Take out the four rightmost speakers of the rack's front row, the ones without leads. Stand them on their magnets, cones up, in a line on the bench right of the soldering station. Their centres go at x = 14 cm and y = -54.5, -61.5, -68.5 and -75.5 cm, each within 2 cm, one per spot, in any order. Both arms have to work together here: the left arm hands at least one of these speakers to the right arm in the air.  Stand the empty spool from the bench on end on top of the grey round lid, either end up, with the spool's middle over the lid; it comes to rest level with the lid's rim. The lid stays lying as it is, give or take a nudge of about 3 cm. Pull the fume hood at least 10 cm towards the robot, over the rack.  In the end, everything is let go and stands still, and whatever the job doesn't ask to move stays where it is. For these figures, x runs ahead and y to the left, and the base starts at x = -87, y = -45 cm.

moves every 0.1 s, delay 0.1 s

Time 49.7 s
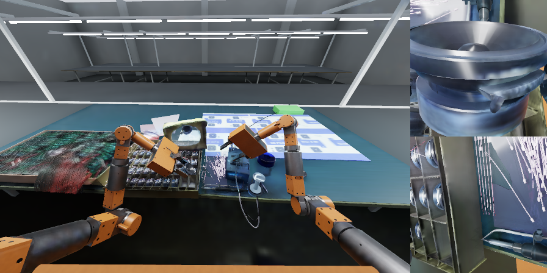C533 R515610373432572514572569492084e587616316 L481615357571571500499501400059e421624310 E500534

R411499446495485503500e461496496
R449499465497491502500e477498497
R480500486499496501500e491499499
R497500498
hold
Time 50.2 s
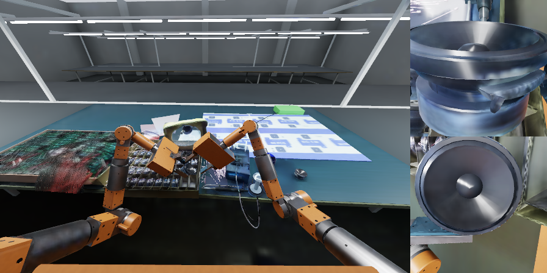C533 R489609357429570500570571500084e572615315 L481615357571571500499501400059e421624310 E500534

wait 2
R495503500
R491505500
R489507499500500500492
R489507499500500500492
R490508499
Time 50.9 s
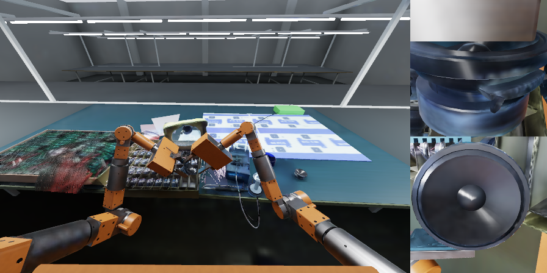C533 R485612358429570501570571499078e571616314 L481615357571571500499501400059e421624310 E500534

R490508499e487504493
R491509500e486504492
R490508499
R494505499500500500492
R498501499500500500492
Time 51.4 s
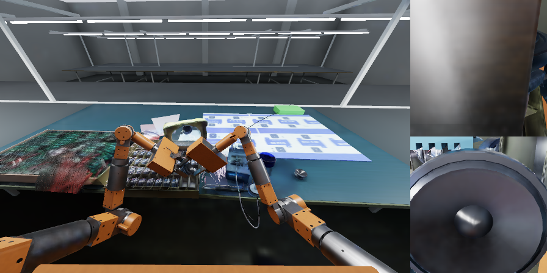C533 R481616358429570501570571499074e567617311 L481615357571571500499501400059e421624310 E500534

R500500500500500500460
R500500500500500500460
R500500499500499500460
R500500500500500500460e493500497
R500500500500500500460e492501496 L500500500500500500530
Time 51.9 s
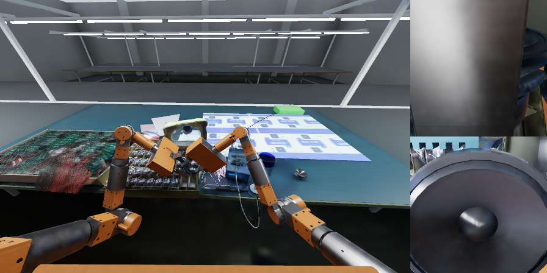C533 R481615358429570501570571499059e566617311 L481615357571571500499501400059e421624310 E500534

R500500500500500500460 L500500500500500500530
R504496500 L495502500500500500525
R508492500 L490504500500500500513
R510490501 L488506500500500503500
R511490501 L488506499500500506500
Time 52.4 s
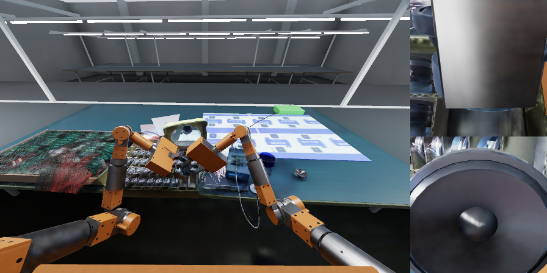C533 R483613357429570500570571500059e566617311 L478616357570571500499501400088e419623311 E500534

R511490501 L489507498501500511500
R511491501e495497500 L490508497501500514500
R511492501e495498499 L490507497500500516500
R510491500 L491507497500500517500
R512492500 L491507497500500517500
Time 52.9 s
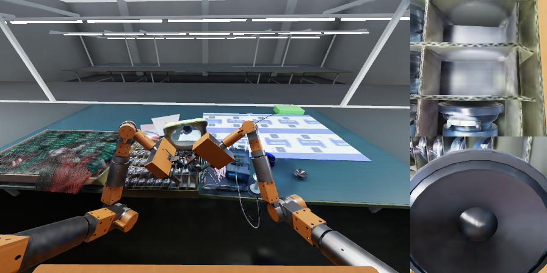C533 R489609357429570500570571499059e567616312 L473620356549587501499501400088e418620314 E500534

R512493501 L492507497500500516500
R507496501 L495504498500501510500
R506496501 L496503498500501509500
R508495501 L494505497500500512500
R508495501e495498499 L495504498501500511500
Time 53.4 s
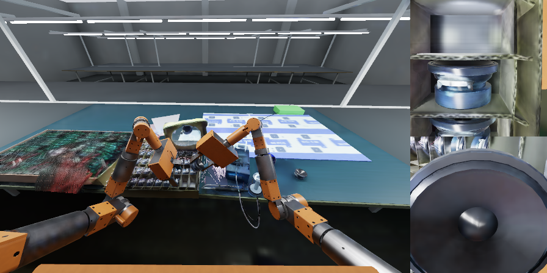C533 R493606357429570500570571500059e568615313 L469624354527596500499501400088e419615318 E500534

R508496501e494499498 L495504498501500510500
R507496500 L495504498500500509500
R506497500 L496504498500500508500
R506497501 L496503498500500508500
R506498501 L497503499500500506500
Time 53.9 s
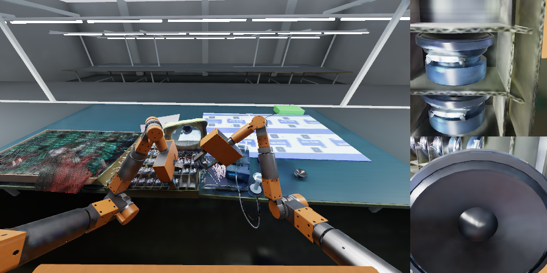C533 R496604357429570500570571499059e568614314 L466626353510599501499501400088e421612320 E500534

R505498501 L498504499500500505500
R505498501 L497504499500500504500
R505499501500501500490e494500497 L498503499500500503500
R504499501e493501497 L498503499500500503500
R504499500 L498503500500500503500
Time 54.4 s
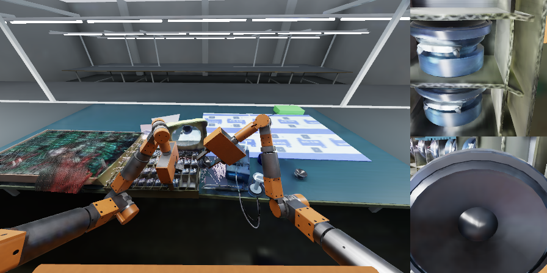C533 R500604358429571501571571499059e569614314 L465628353503600501499501400088e421612320 E500534

R503499500 L499502500
R503499501499501500490 L500502499500500501500
R503499501 L500503500
R504500501 L500503500
R504500501 L499503500
